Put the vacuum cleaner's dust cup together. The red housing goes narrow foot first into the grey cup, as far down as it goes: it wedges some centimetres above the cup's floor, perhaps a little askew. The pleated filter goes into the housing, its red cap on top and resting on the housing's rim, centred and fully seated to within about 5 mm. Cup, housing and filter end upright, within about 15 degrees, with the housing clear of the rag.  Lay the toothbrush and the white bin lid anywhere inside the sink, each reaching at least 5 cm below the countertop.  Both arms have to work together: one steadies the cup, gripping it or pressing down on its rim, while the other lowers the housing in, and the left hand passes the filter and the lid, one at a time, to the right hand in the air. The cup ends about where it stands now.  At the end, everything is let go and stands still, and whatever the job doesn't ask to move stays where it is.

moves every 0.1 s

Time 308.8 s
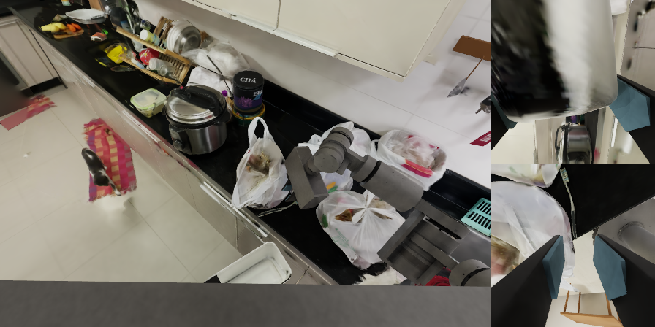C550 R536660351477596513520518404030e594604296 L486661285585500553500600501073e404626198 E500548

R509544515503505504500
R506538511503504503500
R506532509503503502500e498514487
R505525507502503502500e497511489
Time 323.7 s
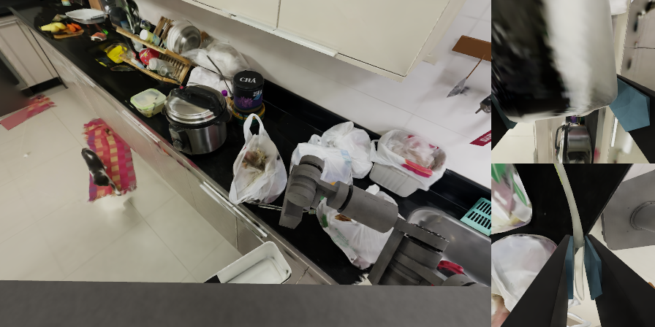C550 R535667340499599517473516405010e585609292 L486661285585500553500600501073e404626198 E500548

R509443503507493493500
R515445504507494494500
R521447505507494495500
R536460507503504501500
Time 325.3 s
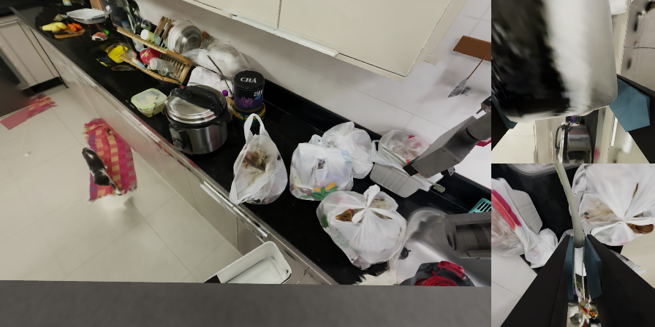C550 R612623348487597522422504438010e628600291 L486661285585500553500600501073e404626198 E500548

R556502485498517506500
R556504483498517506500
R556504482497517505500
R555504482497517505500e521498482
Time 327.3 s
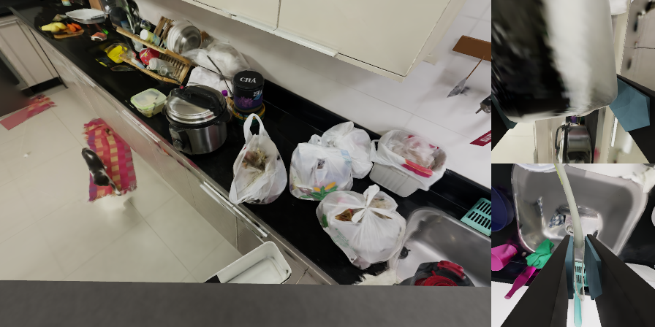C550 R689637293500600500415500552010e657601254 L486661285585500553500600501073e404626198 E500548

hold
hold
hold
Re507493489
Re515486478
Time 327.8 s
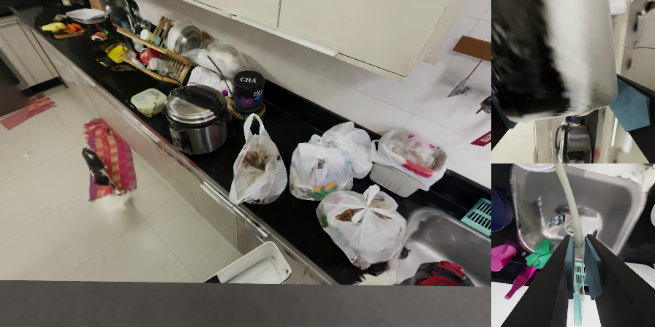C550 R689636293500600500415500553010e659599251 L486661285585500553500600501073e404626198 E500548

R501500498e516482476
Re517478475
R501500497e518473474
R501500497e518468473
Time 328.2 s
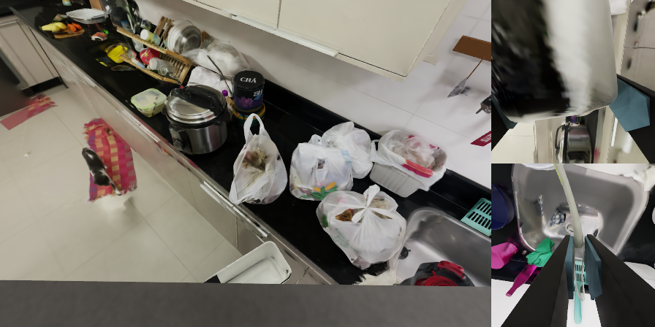C550 R689636294501600501414501552010e664592243 L486661285585500553500600501073e404626198 E500548

R499501498e518464474
R497502496e517461475
R496503495e515458477
R497503496e514455480
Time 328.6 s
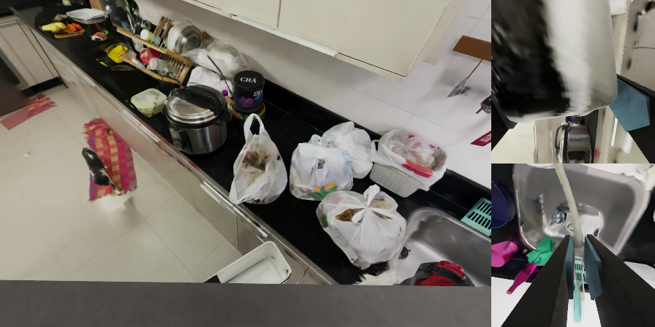C550 R690636294502600500414502551010e669581237 L486661285585500553500600501073e404626198 E500548

R498503496499502502500e512453484
R498503495499503502500e509452486
R499503493499503501500e506451488
R498505493500503502500
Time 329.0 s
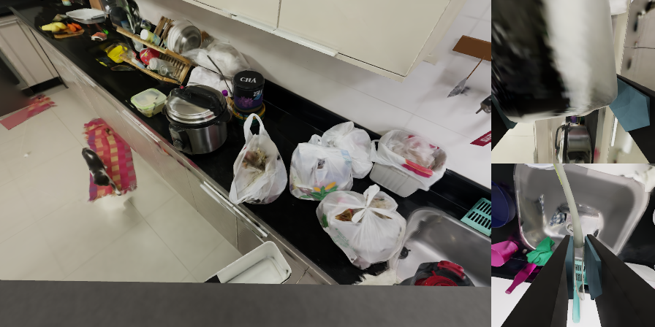C550 R689635294502600500414502550010e672571235 L486661285585500553500600501073e404626198 E500548

R499505493500503502500
R499505493499503502500e503471494
R499505495499503502500e503472495
R500505493500504502500
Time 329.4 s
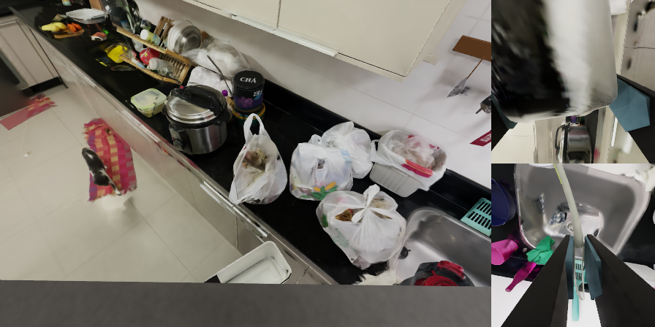C550 R689635295503600500414502550010e672568234 L486661285585500553500600501073e404626198 E500548

R500506491500504502500
R498504495499502502500
R499503498
R499503498e501489498
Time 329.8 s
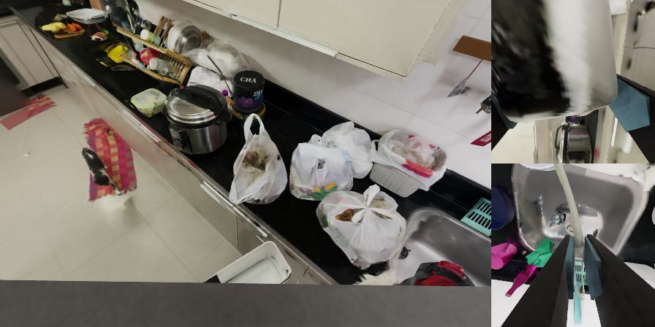C550 R689636294501600500415501552010e672566233 L486661285585500553500600501073e404626198 E500548

R499501498e500491498
hold
hold
hold
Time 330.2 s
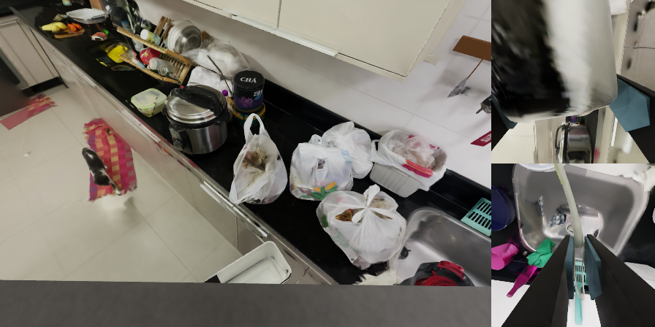C550 R689636293501600499415501552010e672564233 L486661285585500553500600501073e404627198 E500548

hold
R500507500e500505499 L500507500e499507500
R500514500e500513499 L500514500e499514500
R500517500e500517499 L500518500e500517500
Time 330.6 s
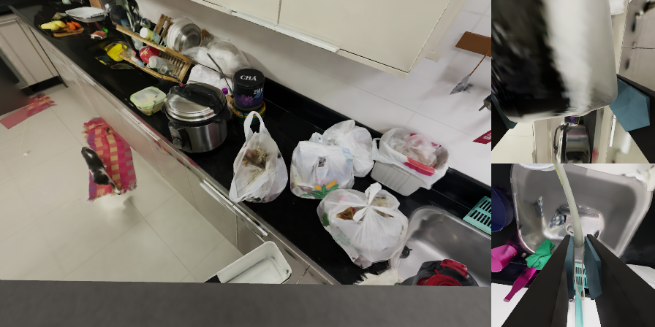C550 R690636292501600499415501553010e673563232 L487661286585500552500600500073e404626199 E500548

R500518499e500517500 L500518500e500517500
R500518500e500517499 L500517500e500518500
R500518500e500517500 L500517500e500518500
R500518500e500518499 L500518500e500518500
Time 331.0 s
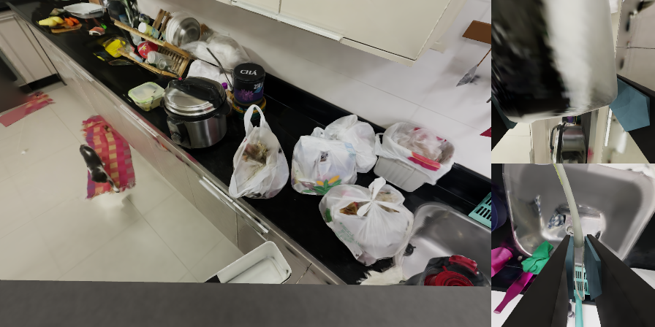C550 R689636295501600499414501552010e673563234 L486661285584500554500600500073e405626197 E500548

R500517500e500518499 L500518500e500517500
R500518500e500517499 L500517500e500517500
R500518500e500517499 L500517501e500518500
R500518500e500517499 L500518500e500518500
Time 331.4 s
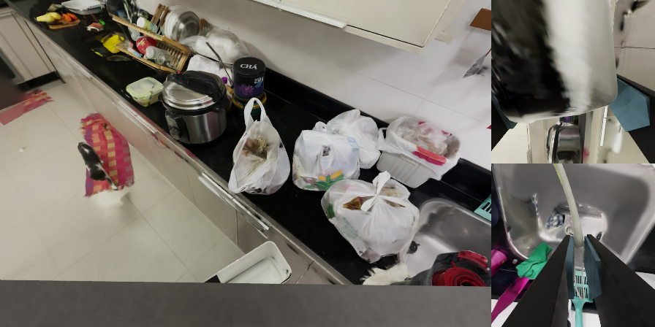C550 R687638294501600499415501552009e671565234 L484663285585500553500600500073e403628198 E500548

R500512500e500511499 L500511500e500511500
R500505500e500505499 L500506500e500505500
R499503499e500503499 L500503500e500503500
R499503500e500503499 L500502500e500504499
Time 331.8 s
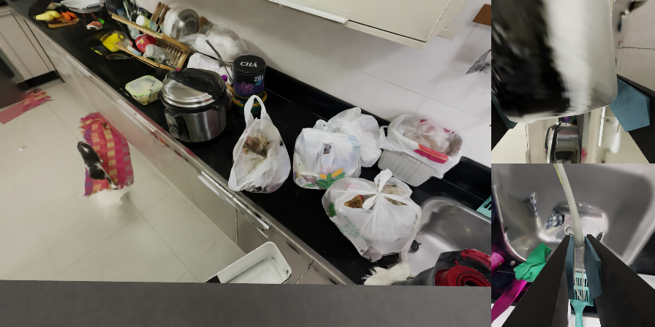C550 R690636295501600500414501552009e674563234 L487661285584500554500600500073e407625197 E500548

R500503500e500503500 L500502500e500505498
R500503500e500502499 L500503500e500506498
R499504499e500502499 L500503500e500506498
R501503501e500503499 L500504500e500505499
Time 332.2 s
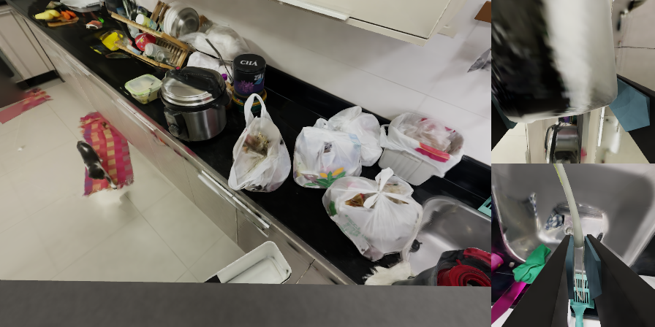C550 R690635294501600499414501552009e674562234 L487660285584500554500600501073e407625197 E500548

R500503500e500503500 L500503500e500503500
R500503500e500503499 L500502501e500504499
R499504499e500502499 L500502500e500504499
R499503499e500502499 L500503500e500505498
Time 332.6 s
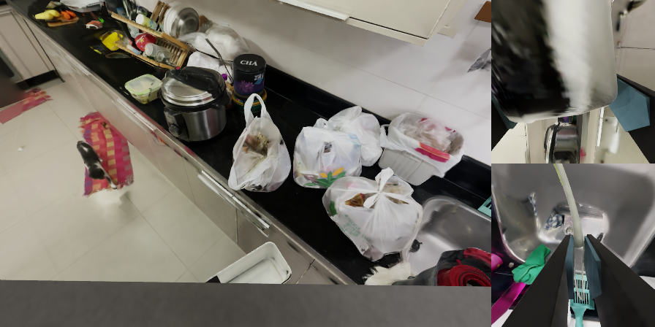C550 R690636294501600500414501552009e674563234 L487661285584500554500600500073e407626197 E500548

R500503500e500503500 L500503500e500506498
R500503500e500503500 L500503500e500507497
R501503501e500503499 L500504500e500505499
R500502500e500501500 Le500503499
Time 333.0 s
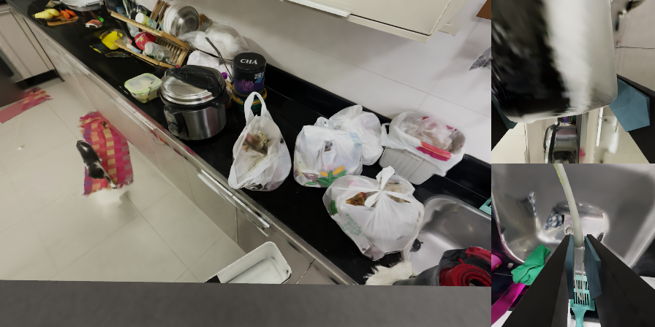C551 R691637292501600500415501553009e674564232 L487662284585500553500600500073e406627197 E500548

Re500501499 Le500502499
Re500501499 Le500502498
Re500500499 Le500502498
Re500500499 Le500502499
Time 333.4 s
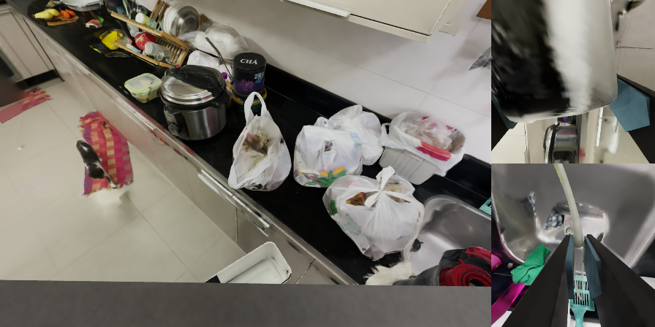C551 R691637292501600500415501552009e674564232 L487662284585500553500600500073e406627197 E500548

hold
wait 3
R500505500
R500510501501500499500
R501520502503500498500
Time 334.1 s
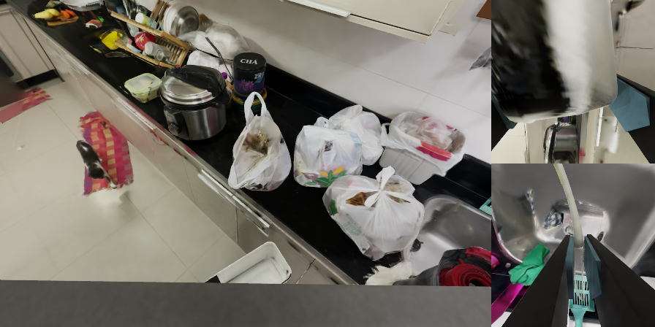C551 R691640293502600502415501552009e674564232 L487662284585500553500600500073e406627197 E500548

R502528502503499497500
R502540501503498496500
R502549503505498495500
R502553502505499495500
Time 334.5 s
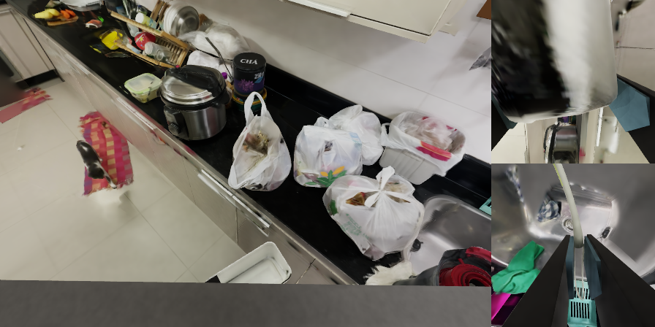C551 R692658296509599510414502551009e674564231 L487662284585500553500600500073e406627197 E500548

R502555501505499495500
R501555502505498495500
R500556502504497495500
R498557501502497497500
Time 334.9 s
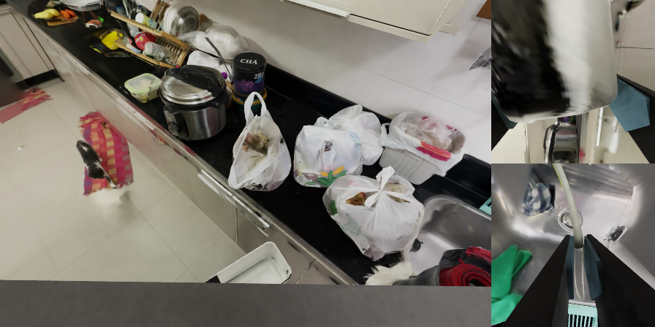C551 R693682298516597518413505548009e671574234 L487662284585500553500600500073e406627197 E500548

R496557500499496498500
R495555500499496498500
R494554502499496499500
R494549501499496499500
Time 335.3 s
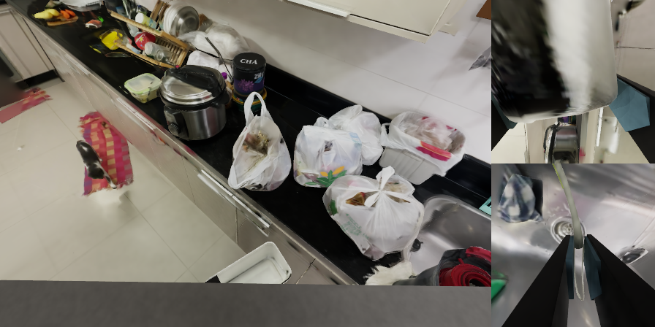C551 R692705298518597518410509543009e665591241 L487662284585500553500600500073e406627197 E500548

R495543502499497499500
R496538500
R496532501
R496525502
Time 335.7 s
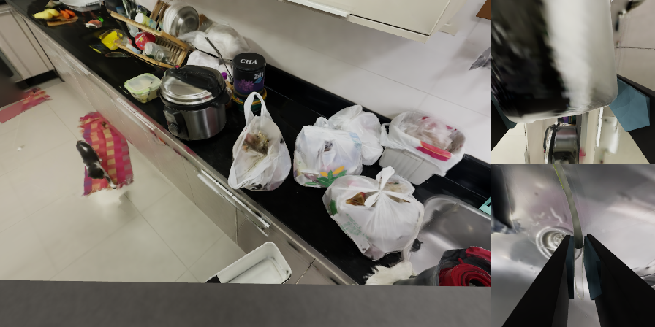C551 R691720298518597517409510540009e656603248 L487662284585500553500600500073e406627197 E500548

R497521502
R498514501
R497508501
R499504501
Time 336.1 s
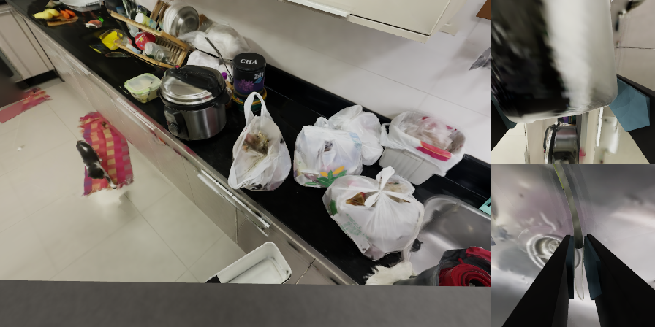C551 R690726298518597517409510540009e650609252 L487662284585500553500600500073e406627197 E500548

R499502501
hold
hold
hold
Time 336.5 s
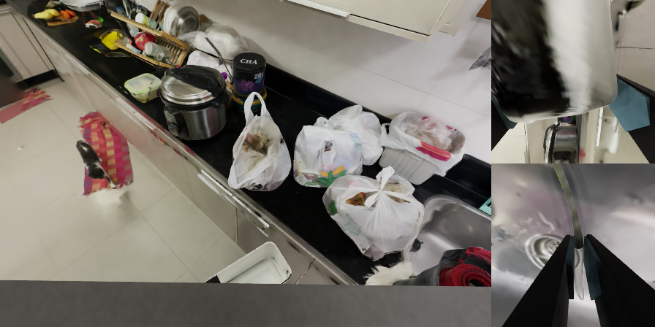C551 R690726298518597517409510540009e649609252 L487662284585500553500600500073e406627197 E500548

R500500500500499500532
R500500500500499500532
R500500500500500500517
hold
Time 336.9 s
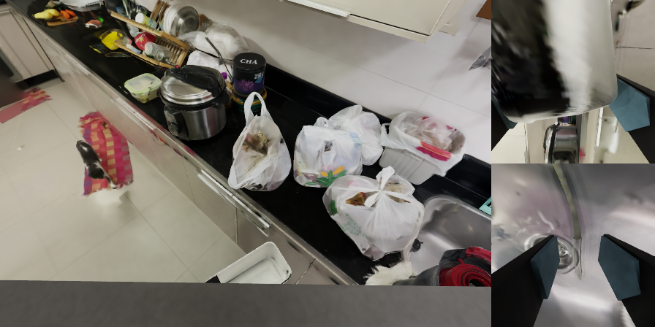C551 R690726298518597517409510540041e650609252 L487662284585500553500600500073e406627197 E500548

hold
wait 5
R500496500
R501491499
R503478498500501500500
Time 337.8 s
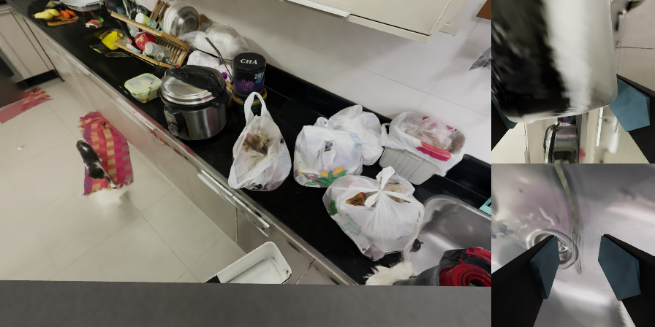C551 R690722299518597518409509541041e654605249 L487662284585500553500600500073e406627197 E500548

R503468498501502500500
R506456497501502500500
R505447496500503501500
R506442497500503501500
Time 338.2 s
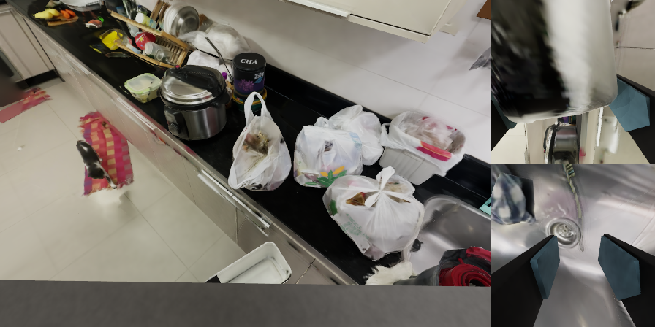C551 R690705298517597518410508544041e665591241 L487662284585500553500600500073e406627197 E500548

R505442498501502501500
R505441498501503501500
R504441497500503502500
R502441496497502504500
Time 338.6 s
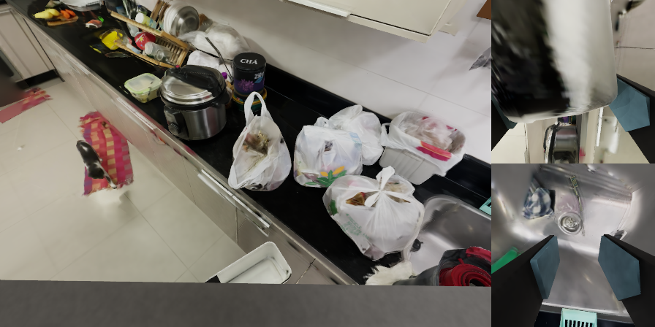C551 R692677296514598516413505548041e672571233 L487662284585500553500600500073e406627197 E500548

R500441495494502505500
R499441497494502506500
R498441498494502506500
R497441502494502506500
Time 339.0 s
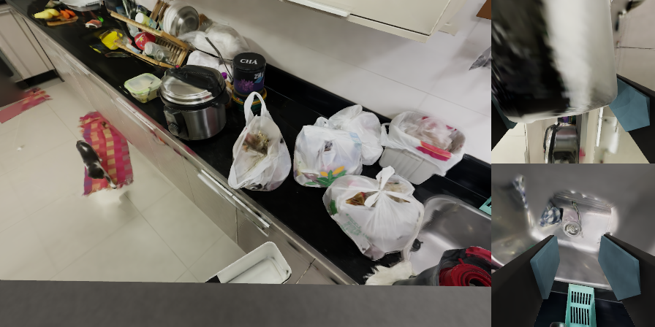C551 R691651293505600503414503550041e674563231 L487662284585500553500600500073e406627197 E500548

R495442506494503506500
R488447522502493505500
R483452535510483505500
R483457538510482505500
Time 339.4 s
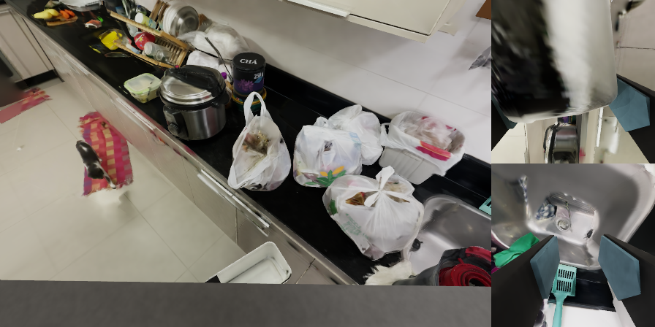C551 R686629302497600507407494537041e673566238 L487662284585500553500600500073e406627197 E500548

R481461542510482505500
R479462544511482504500
R479461544511482504500
R473464541510482504500e489508542
